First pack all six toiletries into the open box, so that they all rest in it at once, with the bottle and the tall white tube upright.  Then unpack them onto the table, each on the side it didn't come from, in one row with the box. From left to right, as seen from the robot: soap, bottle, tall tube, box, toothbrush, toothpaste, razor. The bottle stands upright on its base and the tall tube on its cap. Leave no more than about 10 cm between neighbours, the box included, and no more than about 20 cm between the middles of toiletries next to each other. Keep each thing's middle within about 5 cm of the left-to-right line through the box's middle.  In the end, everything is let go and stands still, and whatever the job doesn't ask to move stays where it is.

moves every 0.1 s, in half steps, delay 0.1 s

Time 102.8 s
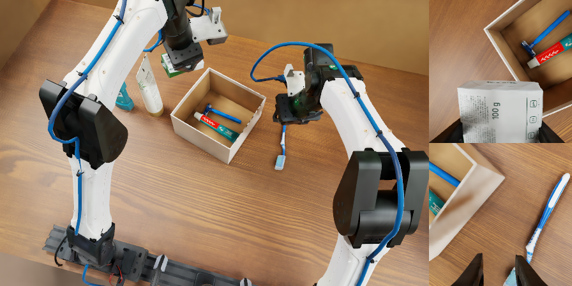C564 R537675355475595519595519526025 L477641378511595529542522412052

R438430530525430473500 L365432544516470484490
R431450529522432472500 L362462549508472485490
R423464529523432474500 L362478549506472485490
R420466532524432477500 L367488551506472485490
R421472534525436481500 L367518551501470485490
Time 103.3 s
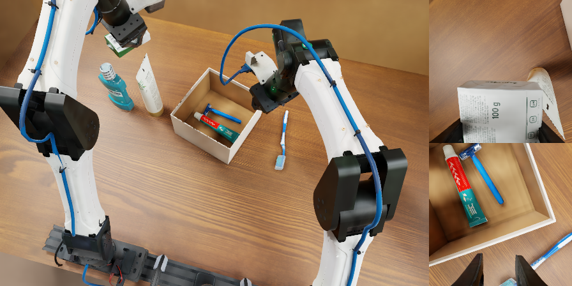C564 R519666362478595521573502568025 L442637390508593535568521429052

R423478534527440485500 L365534552498466486490
R450506522517456488500 L370560540493464485490
R478528516509472489500 L376580527489462487490
R499526515506488492500 L394582509496462487490
R505522509504496494500 L407580499501460489490
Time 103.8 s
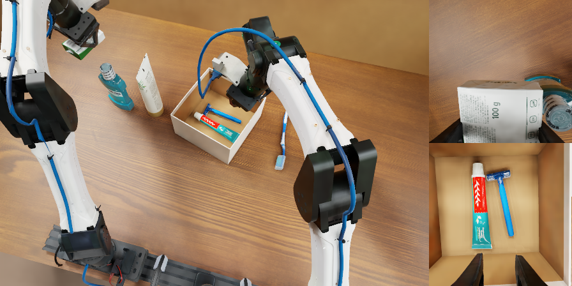C564 R511671366477595522556495583025 L414655398504595530585512450052

R507512502 L424592487502460493490
R508502499 L431582482508460499490
R507492502 L453574484511464503490
R505490503505500496500 L468572487510466505490
R505488503505500496500 L484566488506476504490
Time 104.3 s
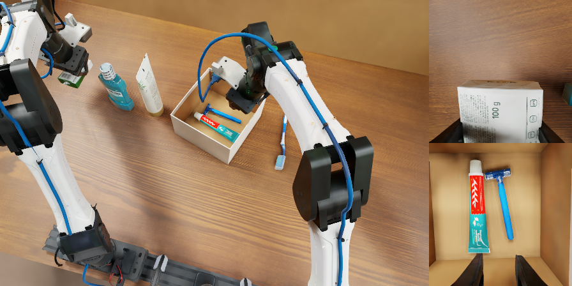C564 R511673365477595522556495583025 L404683396498595531595512470052

R507488502 L490558489501486504490
R505486503 L492526496503492503490
R504486501 L493506498
R503486501 L494496500
R500486500 L494494502
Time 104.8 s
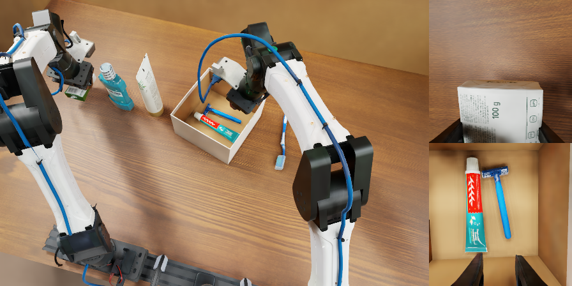C564 R511674366479595522556493583025 L403689395496595531596512474052

R500486500 L494492502
R500486500 L494492502
R500486500 L496492501
R500486500 L496492501
R500488500 L497490503
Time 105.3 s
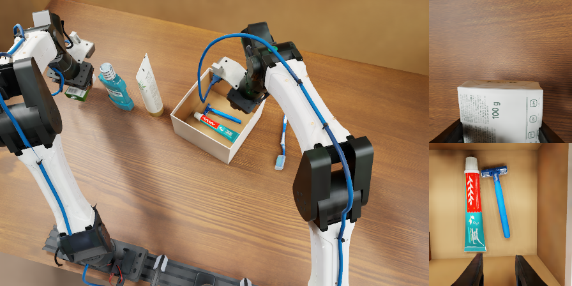C564 R512673366479595523556493583025 L403689395496595531596513474052

R500494500 L498492501
L498490501
L498490501
L498490501
L499490503
L499492503
L499490503
L499492503
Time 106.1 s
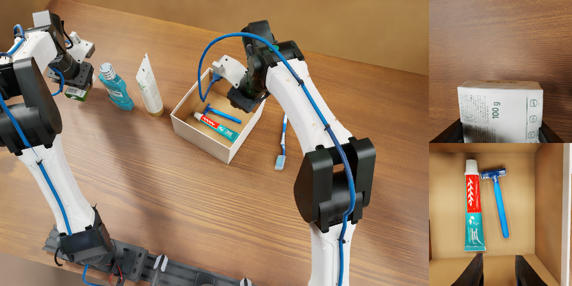C564 R511672366479595523556492582025 L403689395496595531596513474052

L498494501
hold
hold
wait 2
R489522506503490495500 L508524499496502489490
R481542512505482490500 L515546499494504477490
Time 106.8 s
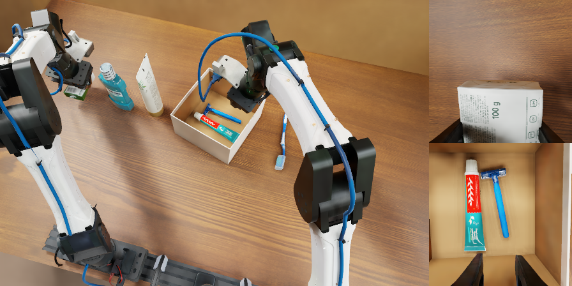C564 R511672366479595524555492583025 L402688395495595532596513475052

R463578529510472486500 L512562498495502478490
R448618536511466482500 L514576498493502483490
R450650529503470484500 L517578494492504490490
R464664514498478486500 L517576488489504491490
R486640502492490490500 L513558494492504494490
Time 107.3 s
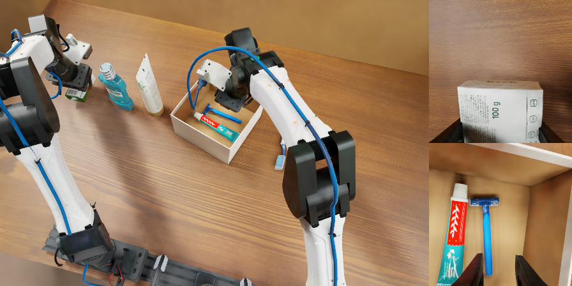C564 R502684375478592533540478589025 L402693396500594534597509476052

R496612495492496494500 L506542500496502499490
R500588494492500496500 L506538498
R499580492492500496500 L508538493493502498490
R499574492492500496500 L510538491491502497490
R499570492492500496500 L510536491491502497490
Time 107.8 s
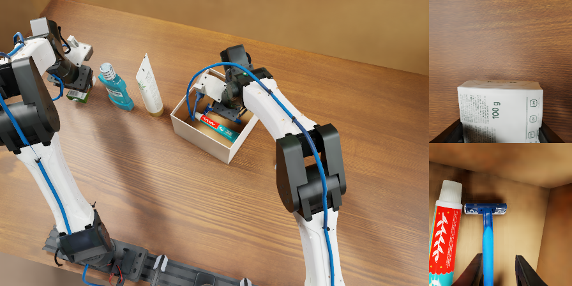C564 R502694376478591534539476589025 L402694397500594535597510476052

R501564489492500494500 L508536491491504497490
R501558489490500495500 L508536491491504499490
R501556489490500495500 L508534493493502498490
R499554490491500497500 L507524496495502497490
R499550490492500496500 L506512498
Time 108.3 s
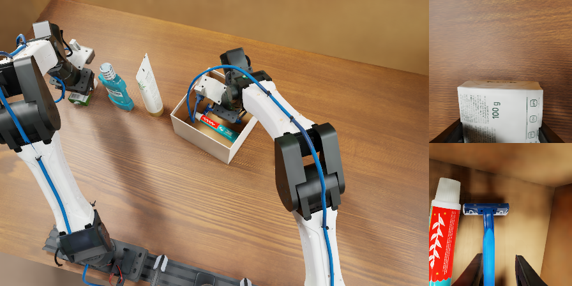C564 R502695376478592534538476589025 L402698396500595532597508476052

R499548490492500496500 L504506499
R499544490492500496500 L504502501
R499530492495500497500
R499512496
hold
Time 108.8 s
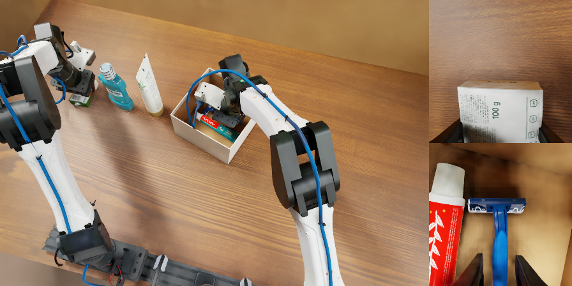C564 R502702374480593530538479590025 L402698396500595532597508476052

hold
hold
R498496501502500499475 L502500499500500500515
R498496501502500499475 L500498500500500500515
R500496500500500500491 L500498500500500500511
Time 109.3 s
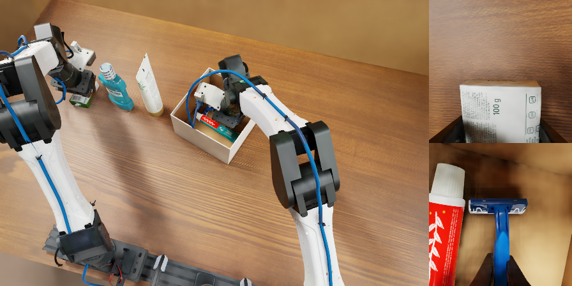C564 R502702375480593531538479590010 L402699396501595532597508475066

R500496500500500500491
R500496500500500500491 L499462511506500500500
L499424521511502501500
R495454512507500502491 L501416508508504499500
R492414526514500504491 L501408502510506499500
R492404526514500504491 L498384486522508497500
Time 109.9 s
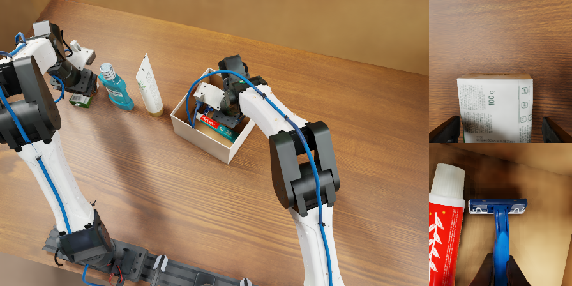C564 R502701374480594529538480590010 L404694393504595530596505473066

R489396531518500505491 L494360481532508496500
R490382528519500506491 L485348461538504494500
R492366526519500506491 L479352448540502493500
R494348527517506507491 L479400456528498495500
R499340528515514506491 L480444471516496499500
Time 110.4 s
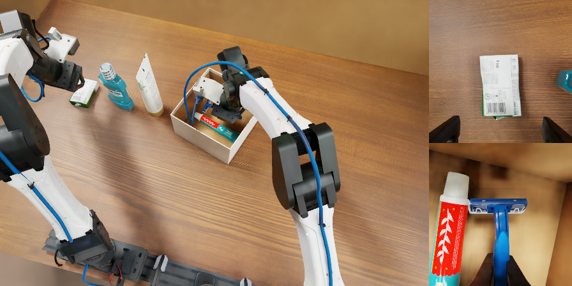C564 R502692374481594528538481591010 L401671386507588547596507473066

R527312525513540506491 L489478487508496499500
R555288522513564506491 L494488489
R599332495509580510491 L494480496
R632388472508588512491 L493476498506498500500
R671450443504590513491 L493476498506498500500
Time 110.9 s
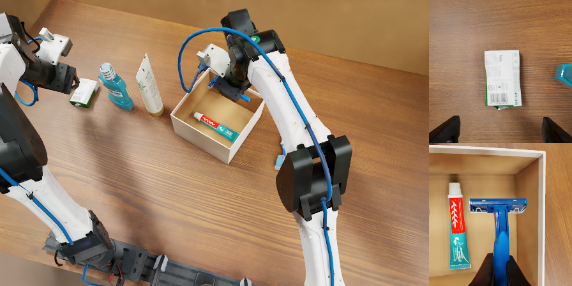C564 R512666372489594531564483575010 L401671384507587548596506474066

R681474435510588511491 L491476499505498503500
R674486435516584510491 L493478498
R667492439517580507491 L496484499
R662512443515578501491 L497490499
R661532446510578499491
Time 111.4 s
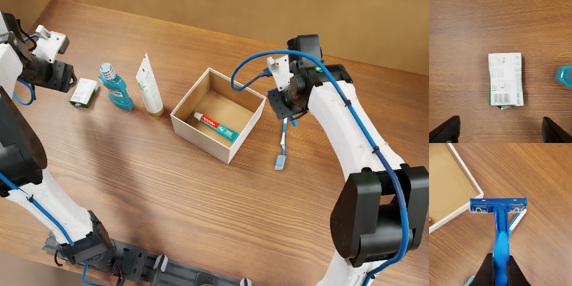C564 R548670359504592539594483531010 L400668384507586550596507475066

R655562446503578497491
R653582446499578496491
R641574450501572496491
R632564453501566496491
R587548470501542496491 L496498501
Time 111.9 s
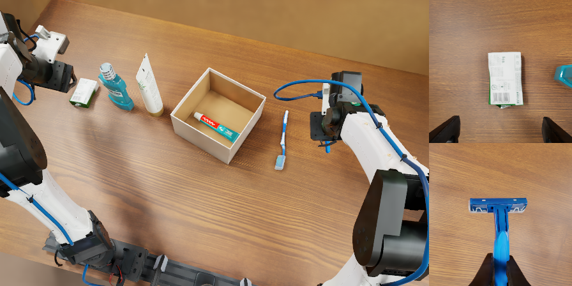C564 R577686348523592533597481486010 L400669384507586550596507475066

R549532484499524496491 L497498503
R522512497501510497491 L497498503
R513502502502506499491 L497498503
R513500500502506499491
R510500499
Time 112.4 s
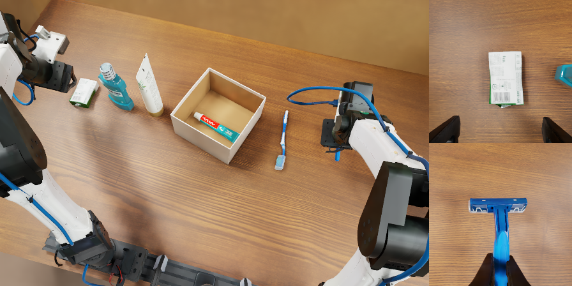C564 R582690346527592530595480478010 L400669384506587550596508475066

R510500499
R510500499
R508500499
R508502499
R506502498
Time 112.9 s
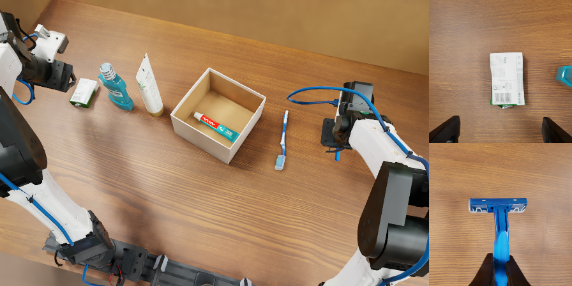C564 R582690346527591530595480477010 L399668384506586550596508475066

R506502498
hold
hold
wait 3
R492518501500498513491
R484536501500496527491
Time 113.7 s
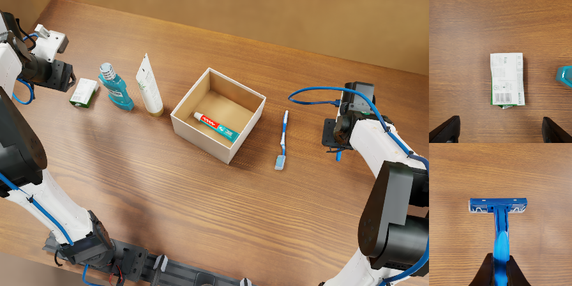C564 R583691346528591530595479476010 L399668384506586550596508475066

R487550500500496525491
R485554501500496519491
R484542501502496512491
R484532503501496508491
R490520503501496504491
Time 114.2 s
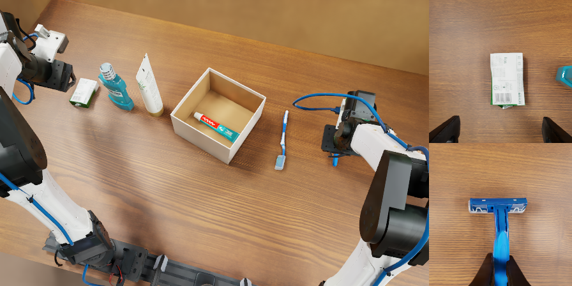C564 R583701345521593529596487475010 L399668384506586550596508475066

R496514506503498501491
R495508504
R494504502
R492500502
R492500501
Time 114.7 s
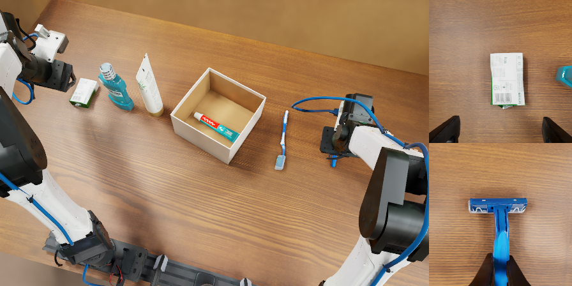C564 R583702346521593530596487475010 L399668384506586550596508475066

R492500501
R494500500
R494500500501498502515
R494498502501498502515
R496498501501498502512
R497496503
R490454522508494499500
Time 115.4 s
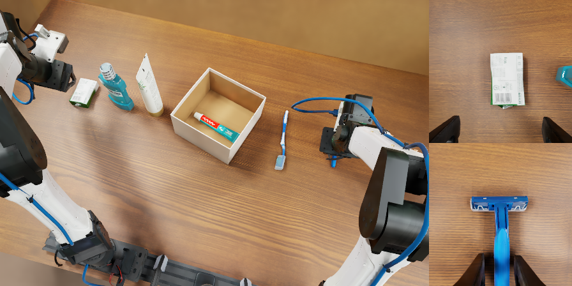C564 R583702345520593530596488475024 L399668384506586550596508475066

R484410541516488497500
R474386544518482498500
R465362553522474497500
R423360548523454499500
R385366541521438501500
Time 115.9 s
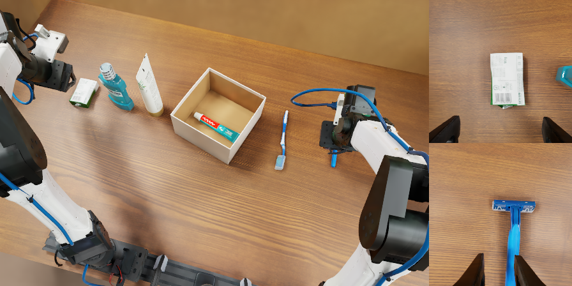C564 R575689348513593534599490489024 L399668384506586550596508475066

R352374537520422504524
R340376539521416506524
R337394536517414507512
R334412533513412506500
R333414529513412508500
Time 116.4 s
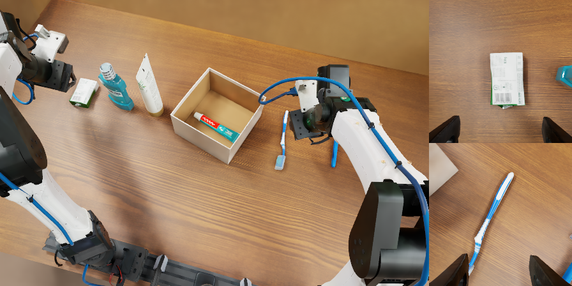C564 R546676352491592537593495536048 L399668384506586550596508475066

R332416532513412508500
R332434527509414510500
R333448523508416510500
R367474524507434508500
R399490526508450506500
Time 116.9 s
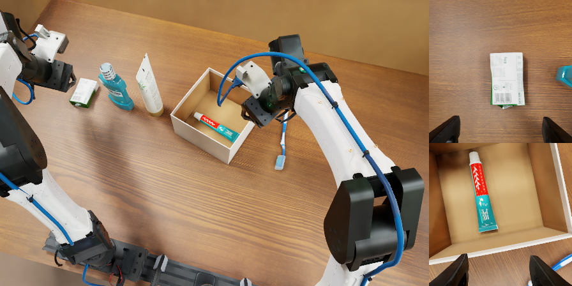C564 R511666357467590528561498579048 L399668384506586550596508475066

R450522514503474501500
R484544501497490499500
R495532497
R498524492
R495510497
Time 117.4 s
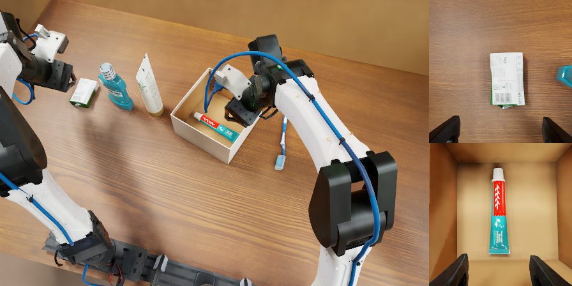C564 R508671358466591525556499583048 L399668384506586550596508475066

R496504499
R496506499
R496506499
R496506499
R496504499
R496504499
hold
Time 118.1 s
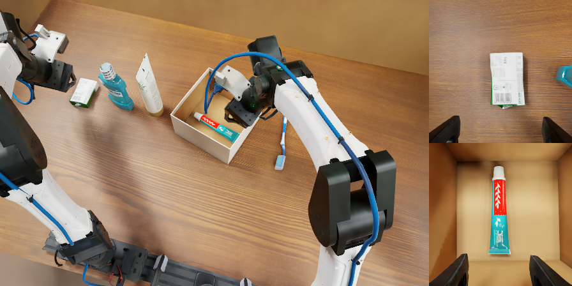C564 R508672358466591524555499583048 L399668384506586550596508475066

hold
hold
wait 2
R487506519502504499500
R474514536504508499500
R451546550502508499500
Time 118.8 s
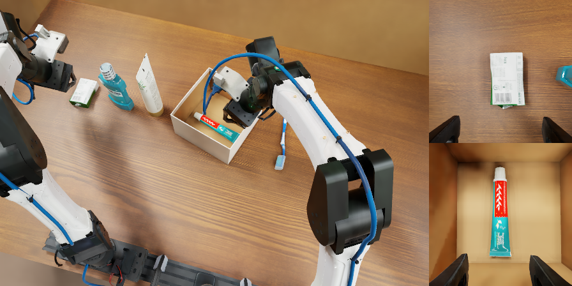C564 R506674359465591524554499584048 L399668384506586550596508475066

R436566561504508499500
R449590544499508496500
R469604523494508496500
R494580513499508496500
R509560508501508496500
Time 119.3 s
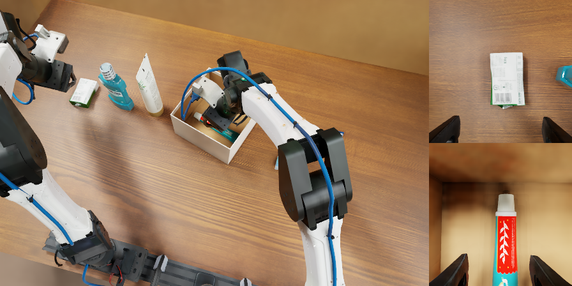C564 R494694366465591523554500584048 L399668384506586550596508475066

R513544502499506496500
R511538503499506496500
R509528501499504498500
R506520500500502500500
R506512500
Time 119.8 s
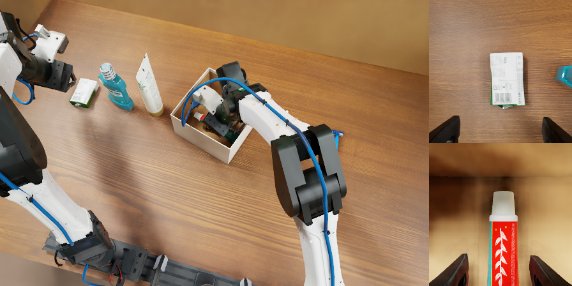C564 R494700366464590524554499584048 L399668384506586550596508475066

R506508500
R506506500
R506506500
R506506500
R506504500
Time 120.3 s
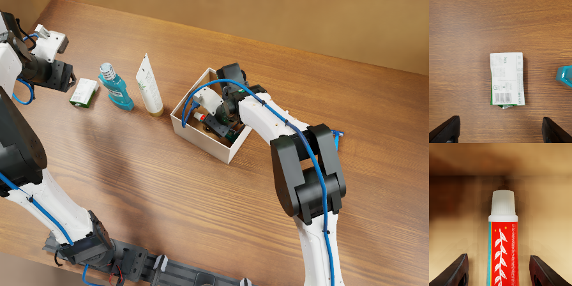C564 R494701366465590524554499584048 L399668384506586550596508475066

R504502501
hold
hold
R502500499500500500460
R502498499500500500460
R500498500500500500482
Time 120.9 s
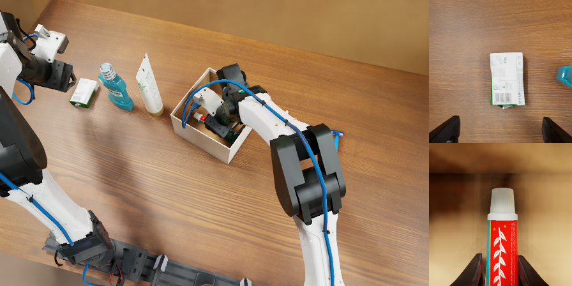C564 R494701366465590524554499584019 L399668384506586550596508475066

R500498500499500498490
R500498500499500498490
R502498499500500500490
R497448518507502502490
R492400532516502503490
R488374535518502505490
R488358540523502505490
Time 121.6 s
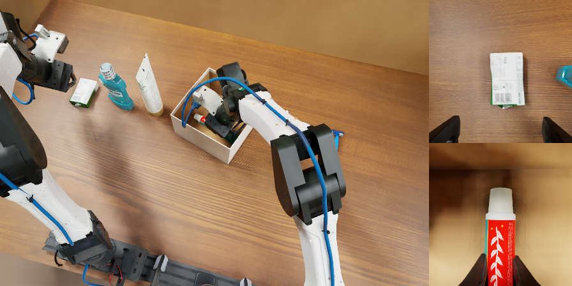C564 R494698366465591522554500584019 L399668384506586550596508475066

R490348535521502506490
R492338532523502505490
R505332534523508505490
R520330536522514503490
R550344517518528503490
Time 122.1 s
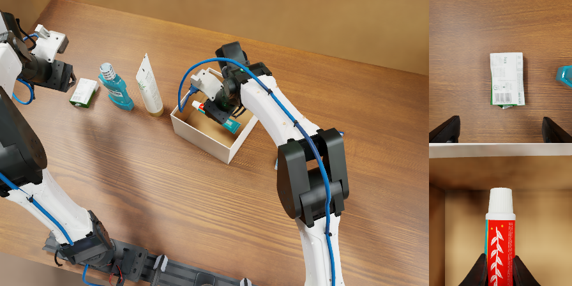C564 R494682367466592521556501583019 L399668384506586550596508475066

R575360499513542500490
R621376478513562502490
R651396459513576502490
R671428457516586503490
R678450459518590505490
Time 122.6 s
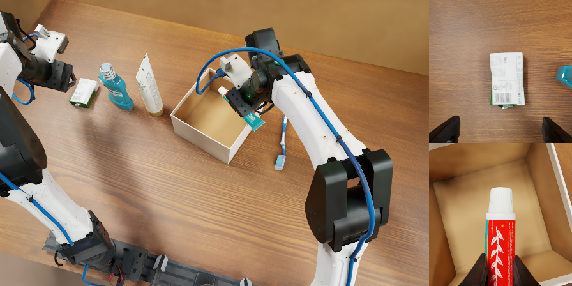C564 R521667361478590538585499553019 L399668384506586550596508475066

R675484462516592503490
R672508465513592502490
R658554474504590499490
R647590480496586499490
R628594486493576498490
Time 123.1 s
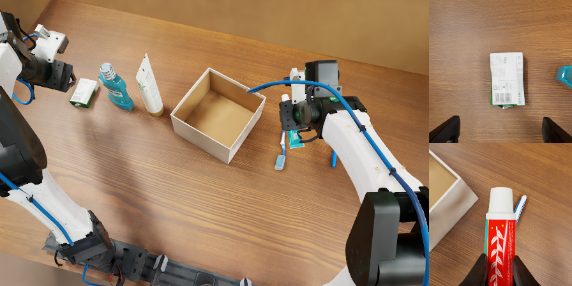C564 R551676354498589546600500504019 L399668384506586550596508475066

R615594490491570499490
R570568496496544499490
R533536504499524498490
R511506507503510497490
R507492508505506496490
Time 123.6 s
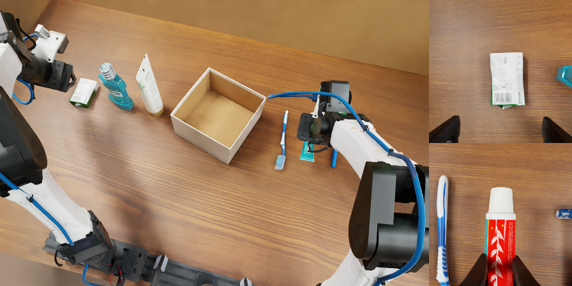C564 R564692352509591539597501478019 L399668384506586550596508475066

R507488508505504496490
R507490508504504494490
R507490508504502494490
R507490508504502494490
R504490505
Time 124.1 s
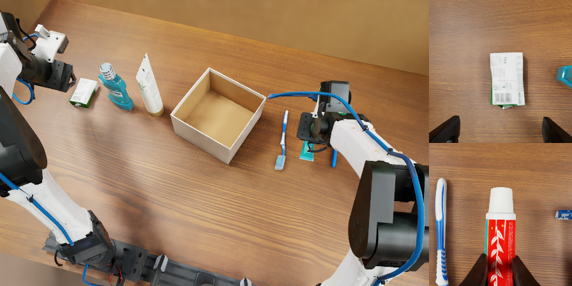C564 R564692353510591540597500476019 L399668384506586550596508475066

R503492503
R501492504
R499494503
R497494503
R499494503
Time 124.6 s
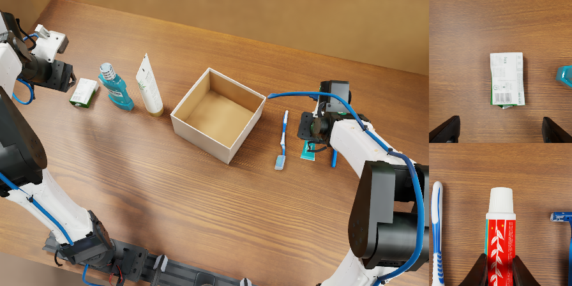C564 R565691353511591541597499476019 L399668384506586550596508475066

R499494503
R501494502
R501494502
R501494502
R500494500
R501494502
R501494502
R501494502
R501494502
R501494502
R501494502
R499494503
R499494503
R496514499501496502490
R491534499499492504490
R492552496497492503490
R493570485490494503490
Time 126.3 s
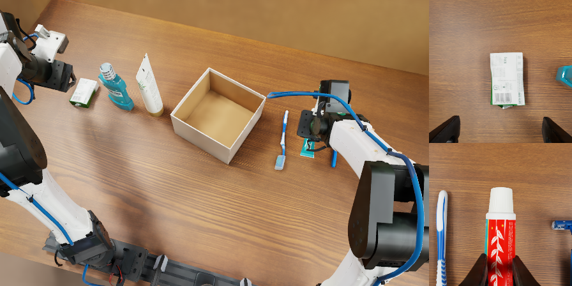C564 R565691355511589545597499477019 L399668384506586550596508475066

R494576483489496504490
R495580478487496504490
R498572480488498502490
R503562482488502502490
R502554480488502502490
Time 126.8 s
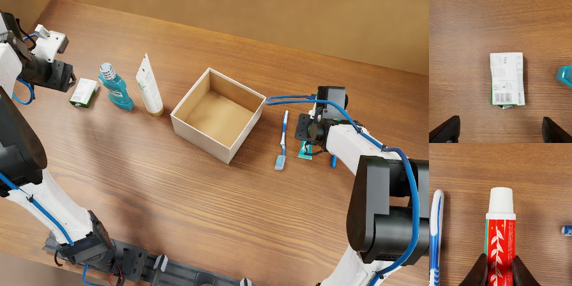C564 R565696356511588546597500478019 L399668384506586550596508475066

R502550480488502502490
R500548481488500502490
R500548481488500502490
R500548481488500502490
R500548481488502502490
R500540481490500501522
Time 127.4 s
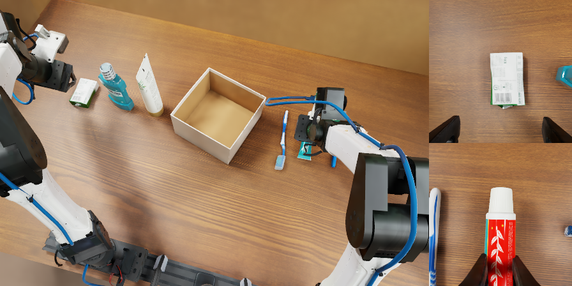C564 R564699355511589544597499478019 L399668384506586550596508475066

R501522489494500500522
R499506498498500501515
hold
R501462515506500500500
R499420530515498499500
R492406513514496498500
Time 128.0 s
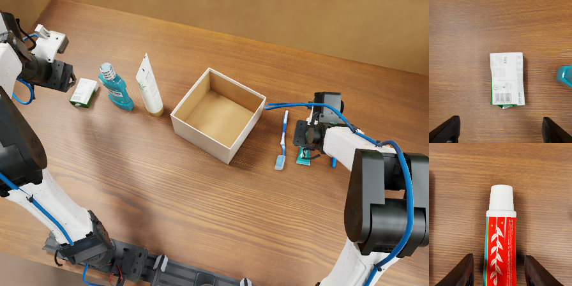C564 R564702352510591540597499478040 L399668384506586550596508475066

R486390502515496493500
R484366484525500492500
R482356470533502491500
R488362451535504491500
R497374444535506491500
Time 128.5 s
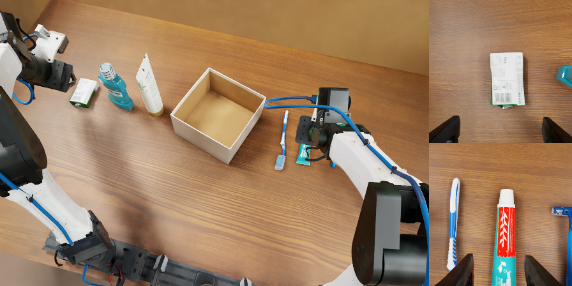C564 R562681348512585551598499479040 L399668384506586550596508475066

R501422458523504494500
R500462473511502496500
R499488485
R499490490
R499482496
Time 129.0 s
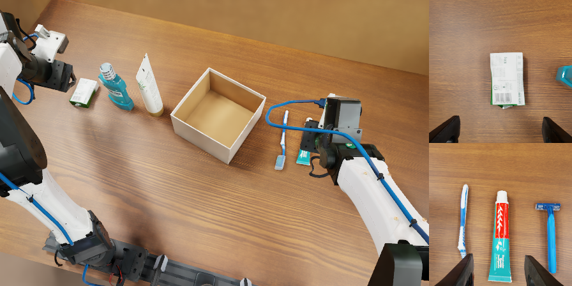C564 R562674342514581557597499478040 L399668384506586550596508475066

R499482498
R499482498
R499480498
R499482496
R499486498
R499496498
hold
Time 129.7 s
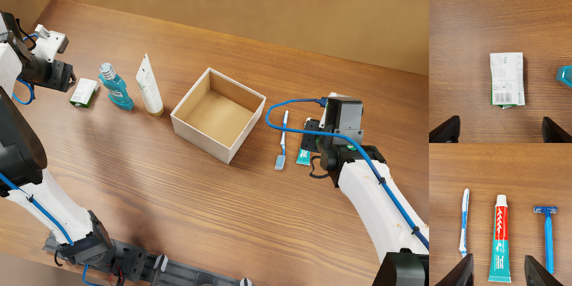C564 R562671342515579560597498477040 L399668384506586550596508475066

hold
hold
hold
hold
hold
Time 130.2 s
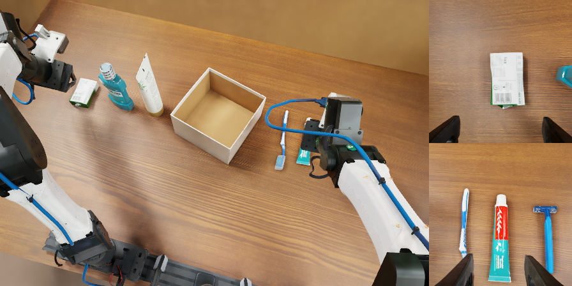C564 R562671342515579559597498477040 L399668384506586550596508475066

hold
hold
hold
hold
hold
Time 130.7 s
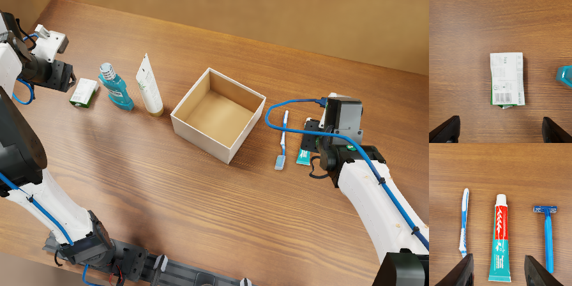C564 R562671342515579559597498477040 L399668384506586550596508475066

hold
hold
hold
hold
hold
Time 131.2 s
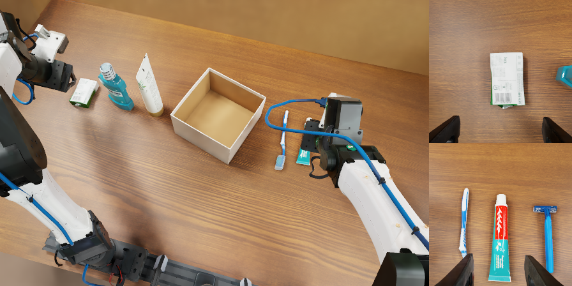C564 R562671342515579559597498477040 L399668384506586550596508475066

done
